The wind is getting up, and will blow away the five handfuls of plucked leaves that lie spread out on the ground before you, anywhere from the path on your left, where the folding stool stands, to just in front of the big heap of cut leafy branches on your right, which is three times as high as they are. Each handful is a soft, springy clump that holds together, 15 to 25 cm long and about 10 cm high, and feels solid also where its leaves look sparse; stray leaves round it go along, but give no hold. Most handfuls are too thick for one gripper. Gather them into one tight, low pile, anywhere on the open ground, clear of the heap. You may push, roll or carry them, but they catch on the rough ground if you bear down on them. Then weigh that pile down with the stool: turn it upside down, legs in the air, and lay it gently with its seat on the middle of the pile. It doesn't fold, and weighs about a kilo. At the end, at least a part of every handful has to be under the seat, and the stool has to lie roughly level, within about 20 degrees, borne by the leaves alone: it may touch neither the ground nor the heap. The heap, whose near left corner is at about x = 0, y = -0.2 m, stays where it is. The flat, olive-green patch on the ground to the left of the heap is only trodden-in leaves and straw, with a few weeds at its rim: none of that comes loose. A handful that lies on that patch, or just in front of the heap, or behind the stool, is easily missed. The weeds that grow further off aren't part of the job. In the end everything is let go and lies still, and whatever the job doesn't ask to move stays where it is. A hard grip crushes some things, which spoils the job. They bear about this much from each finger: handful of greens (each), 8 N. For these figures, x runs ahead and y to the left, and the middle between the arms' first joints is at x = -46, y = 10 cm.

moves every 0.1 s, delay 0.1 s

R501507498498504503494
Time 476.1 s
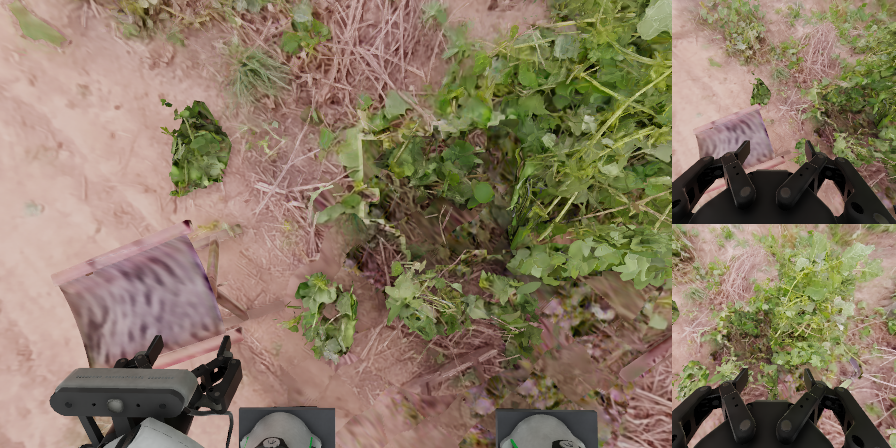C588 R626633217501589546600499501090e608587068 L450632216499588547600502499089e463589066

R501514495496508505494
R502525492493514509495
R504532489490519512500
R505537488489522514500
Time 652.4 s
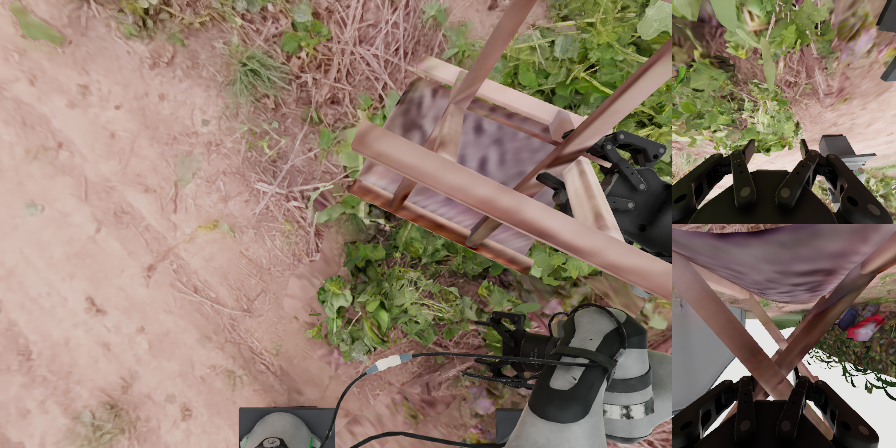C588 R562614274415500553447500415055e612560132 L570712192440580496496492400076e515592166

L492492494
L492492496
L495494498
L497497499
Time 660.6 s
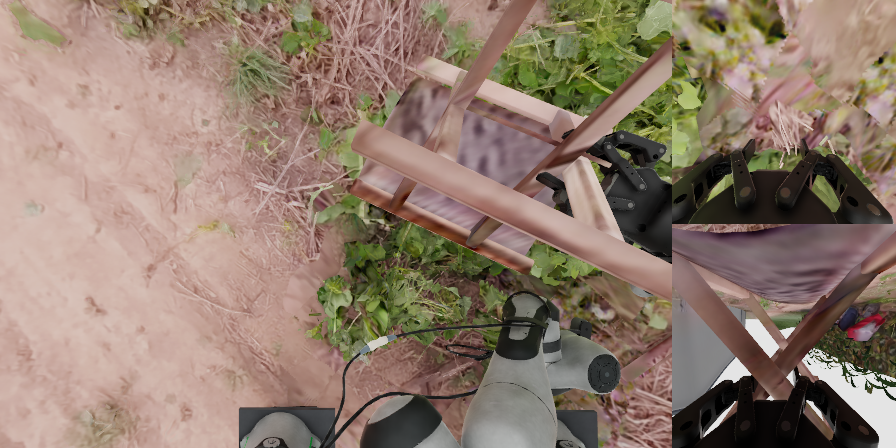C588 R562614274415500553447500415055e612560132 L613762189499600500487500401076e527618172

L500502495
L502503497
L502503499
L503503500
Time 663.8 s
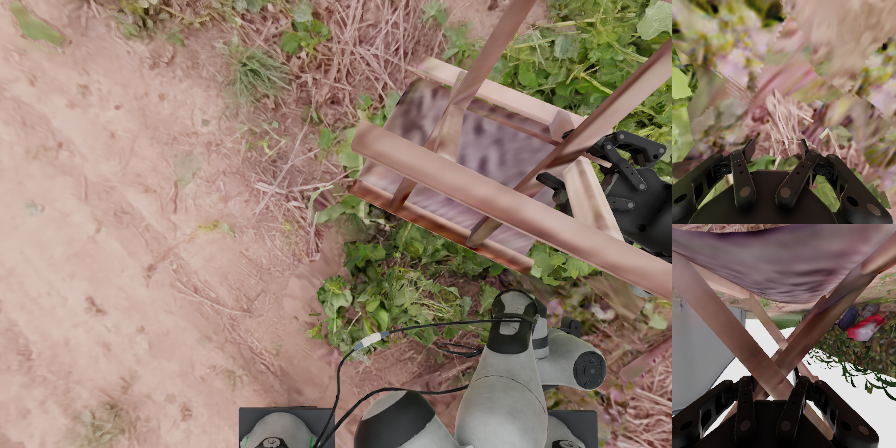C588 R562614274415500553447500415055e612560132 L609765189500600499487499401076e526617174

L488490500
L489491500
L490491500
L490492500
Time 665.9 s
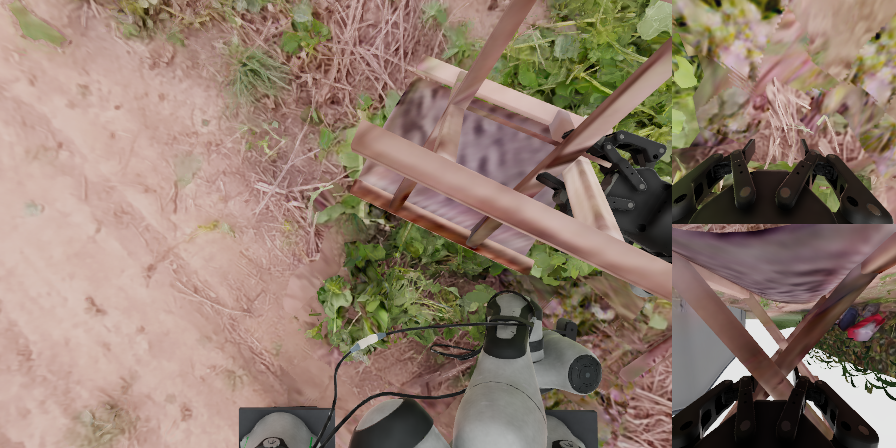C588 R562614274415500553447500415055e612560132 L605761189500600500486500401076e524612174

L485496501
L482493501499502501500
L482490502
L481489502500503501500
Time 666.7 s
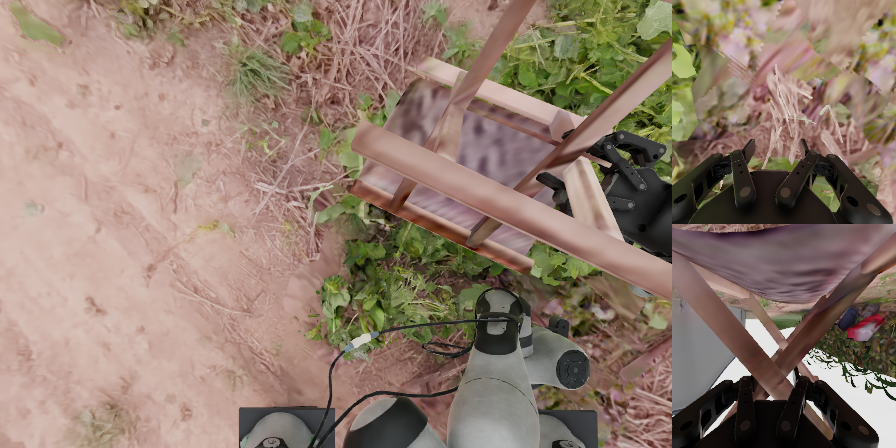C588 R562614274415500553447500415055e612560132 L601762190501600500485500401076e522611175

L483489500
L485491500
L486492500
L487492501
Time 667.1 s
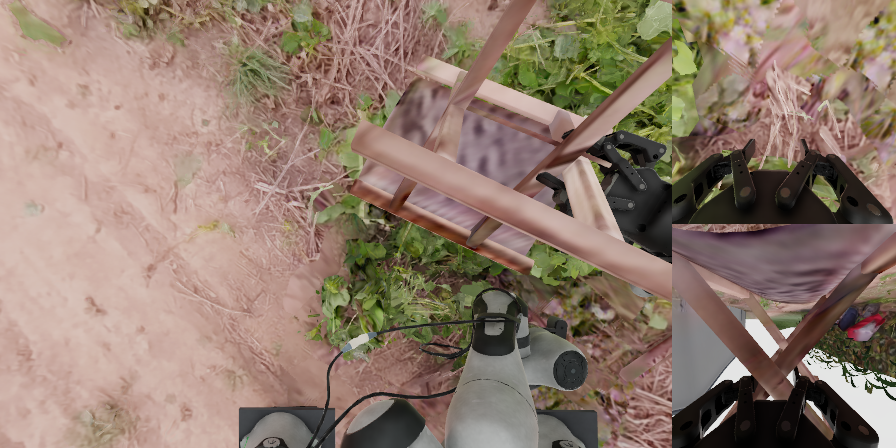C588 R562614274415500553447500415055e612560132 L599761190501600499485500401076e521609175

L489493501
L492494501
L496496500
L499498498
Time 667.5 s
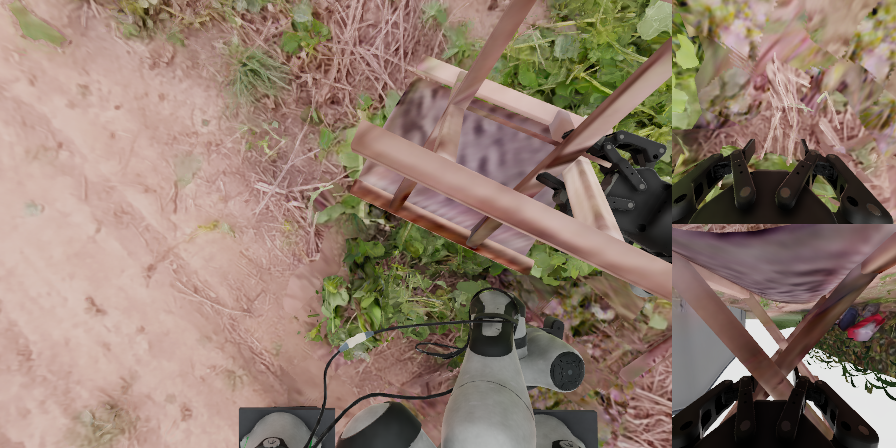C588 R562614274415500553447500415055e612560132 L596759191500600500484500401076e520607175

L502501498
L502502498
L503502499
L503502500
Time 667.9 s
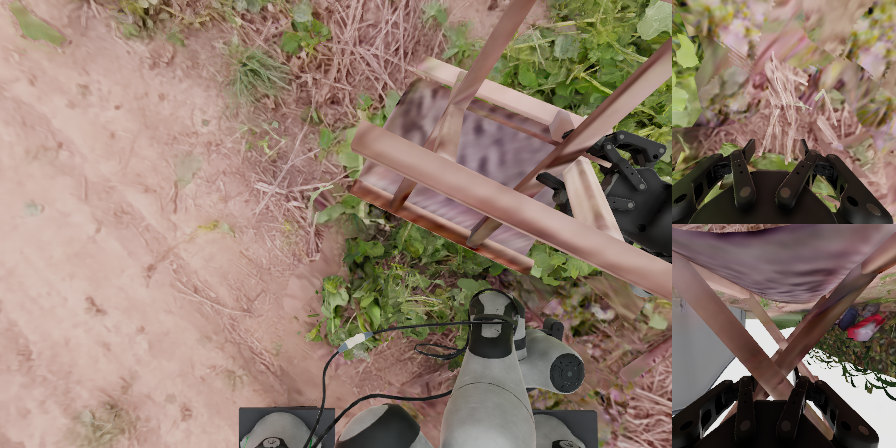C588 R562614274415500553447500415055e612560132 L596759190500600500483500401076e520606175

L503502500
L503502501
L503502501
L503502501
L503502501
L510498500
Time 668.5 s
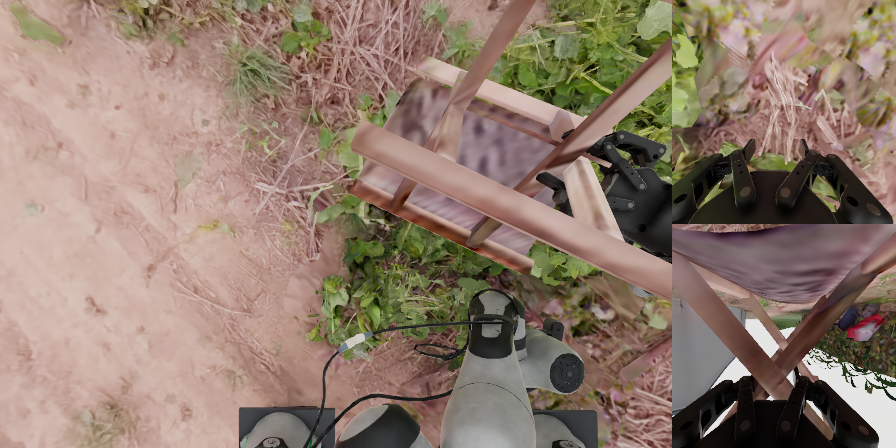C588 R562614274415500553447500415055e612560132 L596759190500600500483500401076e520606175

L517494498
L515495498
L516495498
L515496498
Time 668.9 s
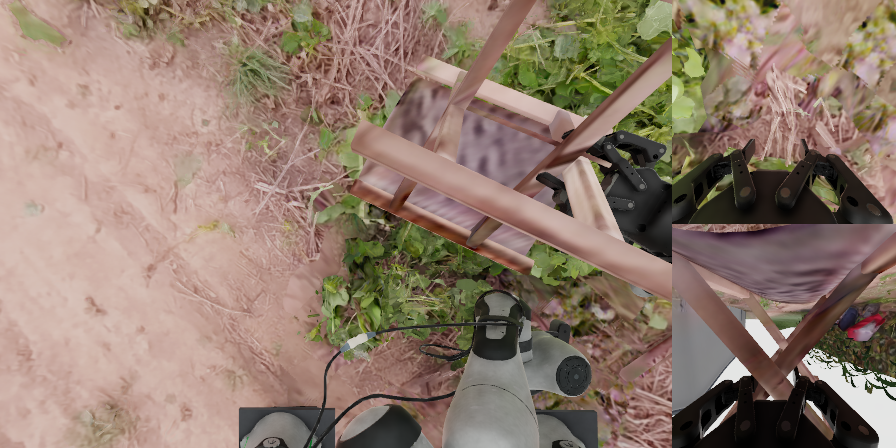C588 R562614274415500553447500415055e612560132 L599757190502600500483501401076e520606175

L515496497
L512498497
L510499496
L509500496499498502500
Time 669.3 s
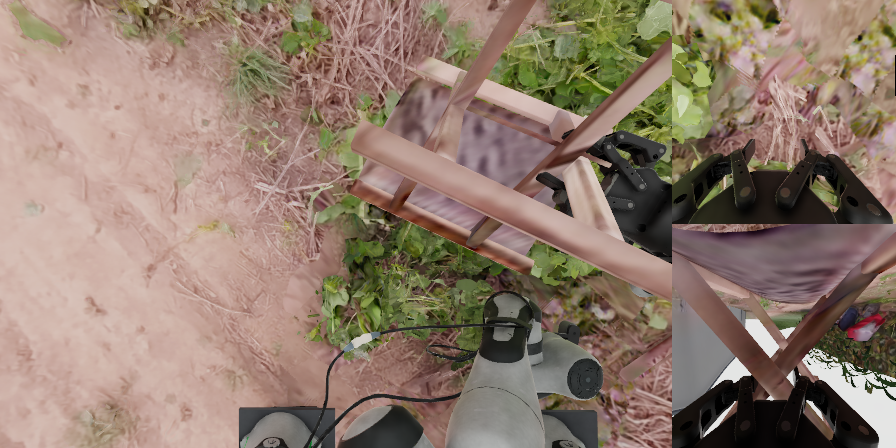C588 R562614274415500553447500415055e612560132 L603754190502600501482501402076e520606174

L510500496499498502500
L511499495499497502500
L512499495499497502500
L510500494499497502500
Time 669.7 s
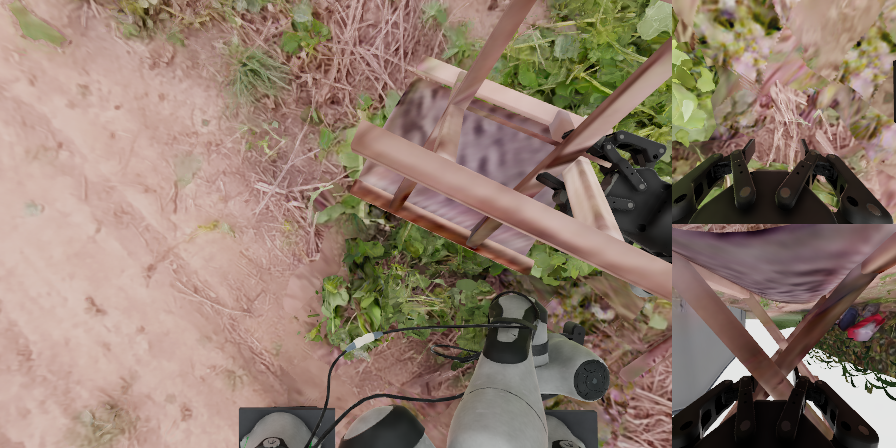C588 R562614274415500553447500415055e612560132 L605753190502600501482501402076e520606174

L508501494499497502500
L505503494498497502500
L503503494498497502500
L503503495498497502500
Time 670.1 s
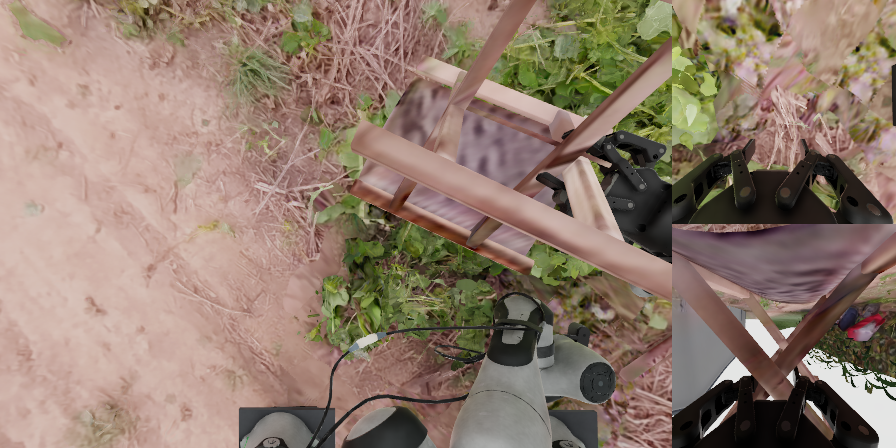C588 R562614274415500553447500415055e612560132 L607752190502600501482502402076e521606174

L502503495498497502500
L503503496
L502502497
L501502499
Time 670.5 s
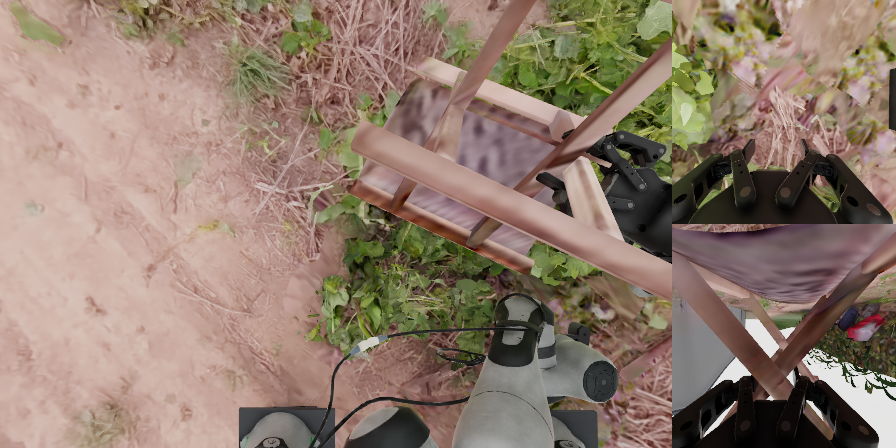C588 R562614274415500553447500415055e612560132 L607753188501600500485500401076e522607173

hold
L499500503
L499499503
L499499502
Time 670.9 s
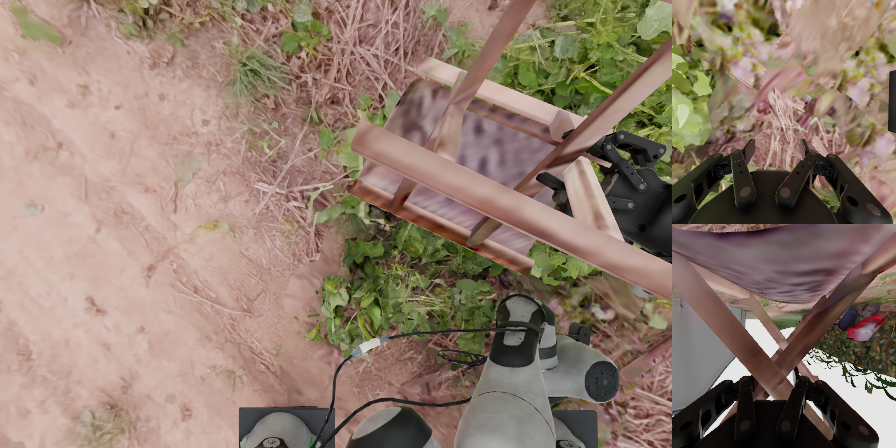C588 R562614274415500553447500415055e612560132 L607754188500600499485499401076e522608173

hold
hold
hold
L500482499500500501500
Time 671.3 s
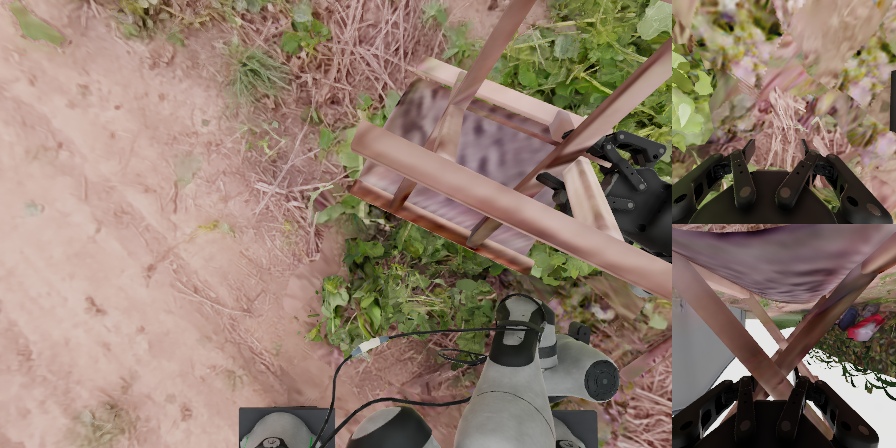C588 R562614274415500553447500415055e612560132 L607754189500600500485500401076e522608173

L501465498501499502500
L500444497501498503500
L499427495502497504500
L486425496502492504500
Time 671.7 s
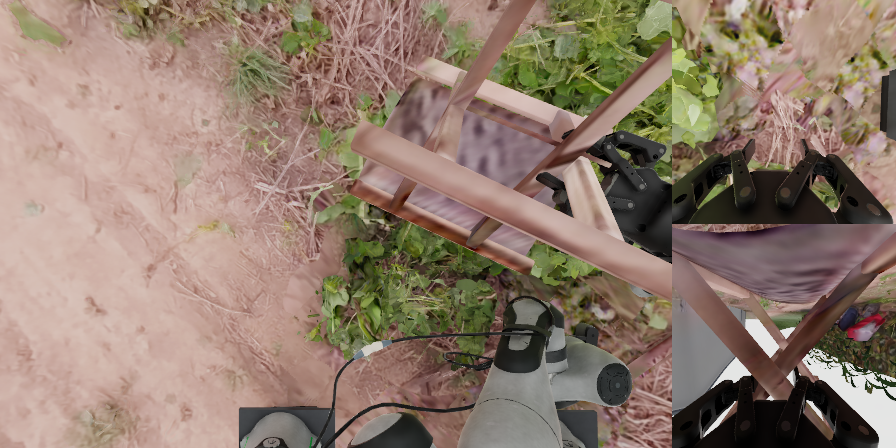C588 R562614274415500553447500415055e612560132 L609747188499600499487499401076e521604172

L472431496502487503500
L455449497501481501500
L443464498501478500500
L445476499500480499500
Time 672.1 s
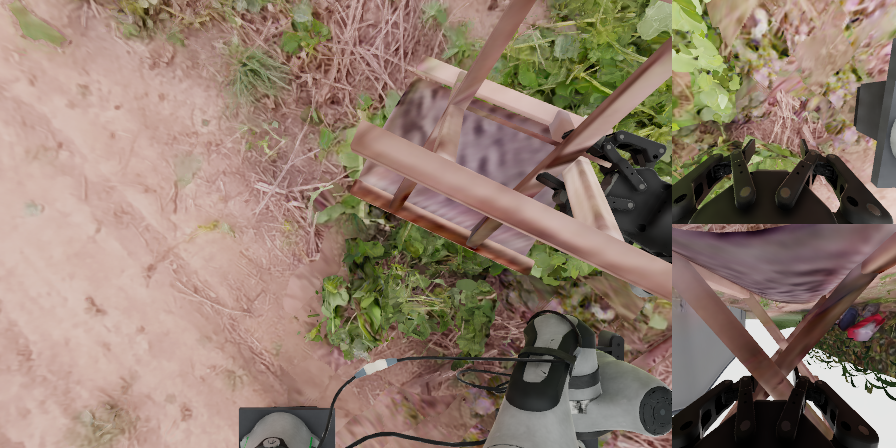C588 R562614274415500553447500415055e612560132 L606728188496600500498500400076e515592167

L445480499501480498500
L447481499501479497500
L450481498502480497500
L448480498502480497500
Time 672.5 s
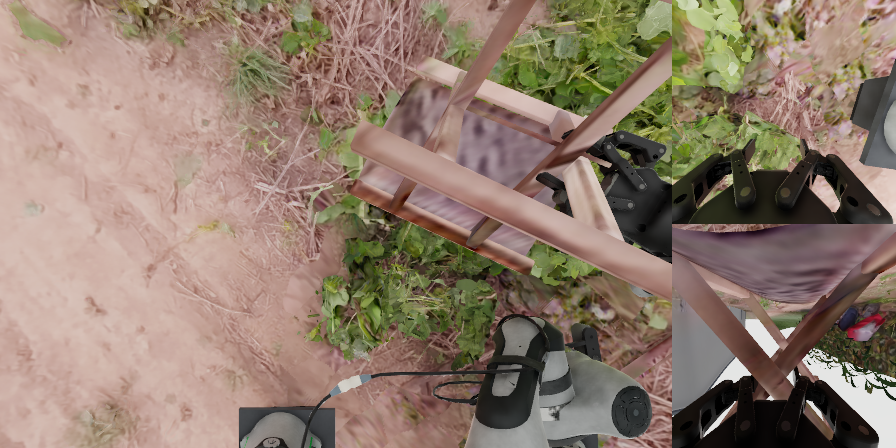C588 R562614274415500553447500415055e612560132 L592724188496600499517499401076e507582164

L446479499502480497500
L445479500502480496500
L443480501501478497500
L441480501500477498500
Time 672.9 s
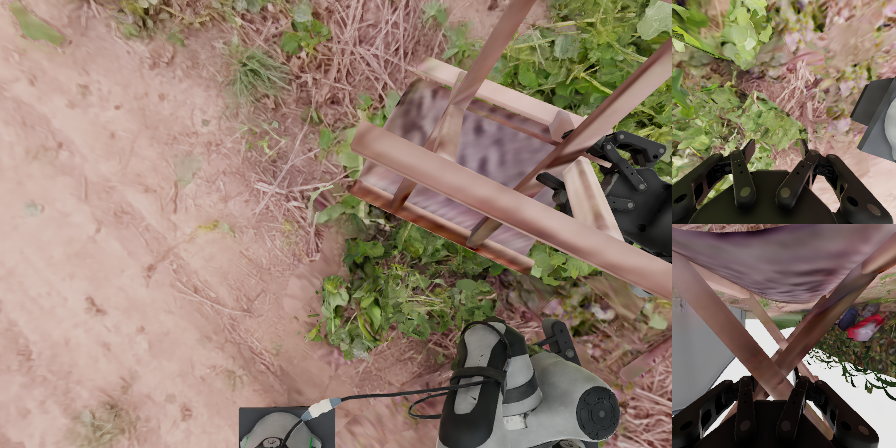C588 R562614274415500553447500415055e612560132 L580720189498600497535498406076e499575159

L449483500500480498500
L450484500499479499500
L451485500497477499500
L448485501495474500500
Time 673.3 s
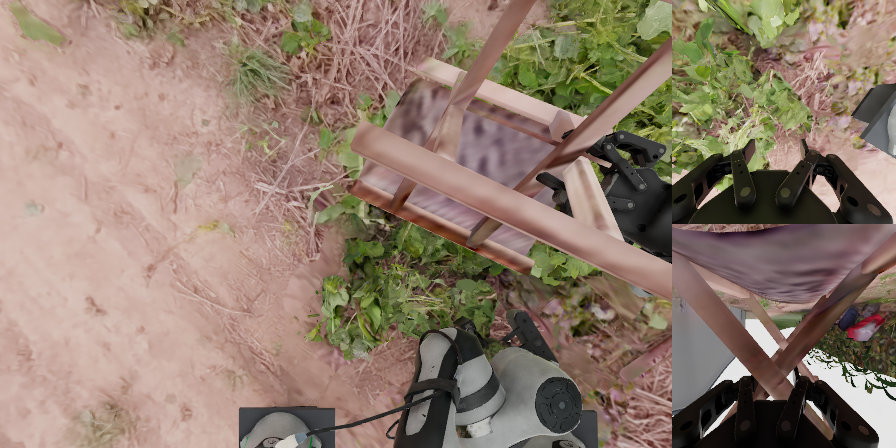C588 R562614274415500553447500415055e612560132 L567716189499600493553495415076e491569154

L443485502494473501500
L454487501496481501500
L453487501496482502500
L452487500495481502500
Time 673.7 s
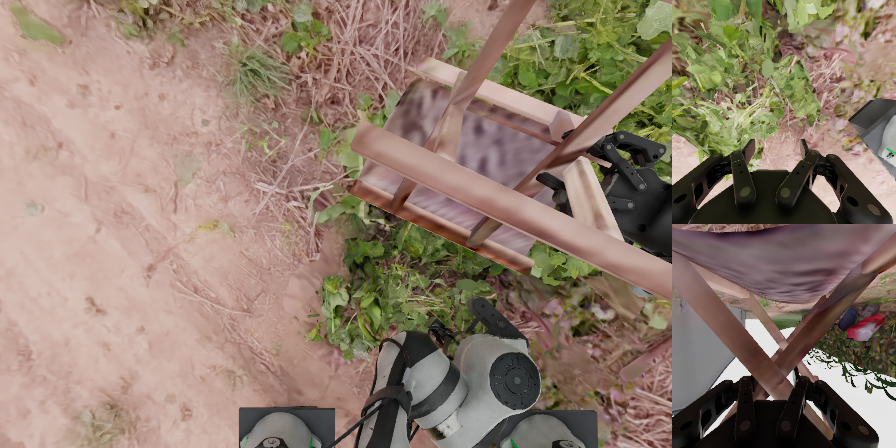C588 R562614274415500553447500415055e612560132 L555713190502599485572489432076e485566150

L459489500496485502500
L453489502496483502500
L449489503495481502500
L455491501496484502500
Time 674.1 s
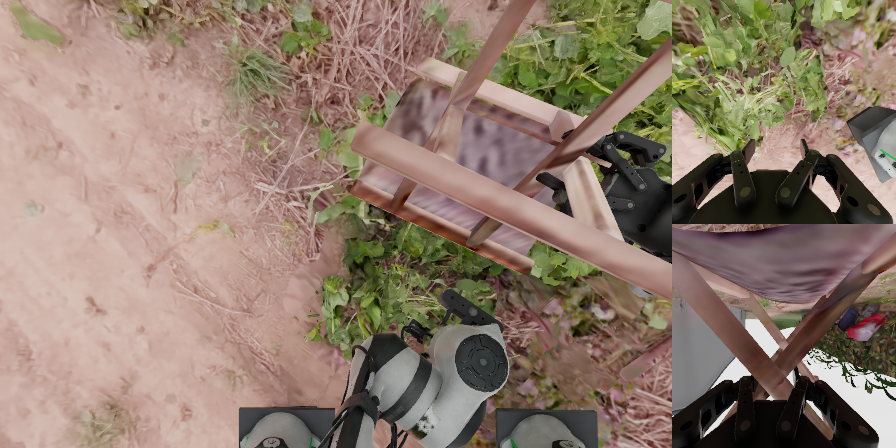C588 R562614274415500553447500415055e612560132 L546711191504598479583485446076e481564147

L451490502495482502500
L448490502494480502500
L457491501496484502500
L453491502495482502500
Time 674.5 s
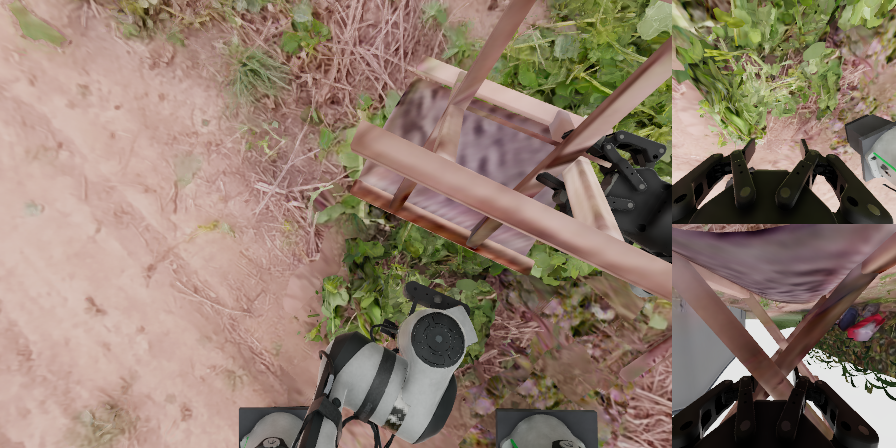C588 R562614274415500553447500415055e612560132 L535710192507596472591483463076e477562144

L451491501494480502500
L445492500492476502500
L441493501492474502500
L440494501488474502500
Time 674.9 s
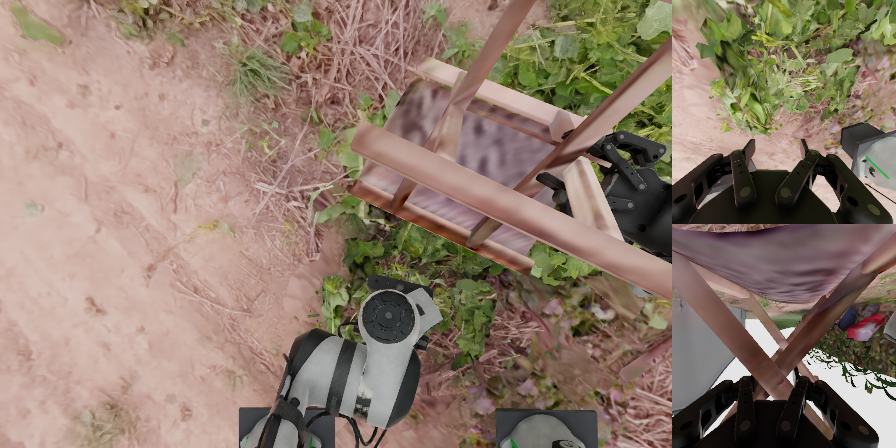C588 R562614274415500553447500415055e612560132 L523708194513593466596481482076e473562143

L441494500485476502500
L457495499489483502500
L460497501488484501500
L461499502485483501500
